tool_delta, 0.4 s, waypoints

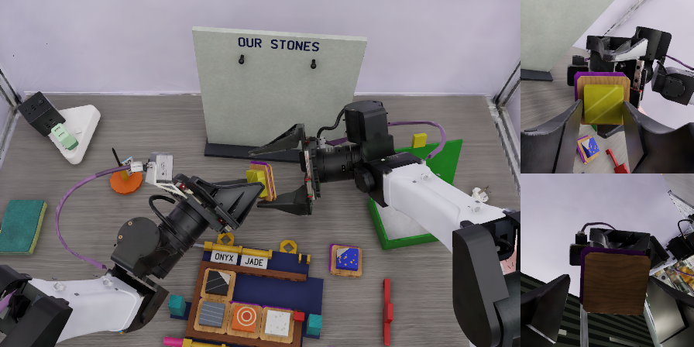R 6 646 408, -98 21 0, 15 72 -67, 79. L -17 645 393, 62 -19 76, 44 -72 -54, 40. Camera 861, 0 84 54, 100 -1 0

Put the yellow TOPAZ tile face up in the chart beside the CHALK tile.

R499502480500500500501 L505500500501503500460
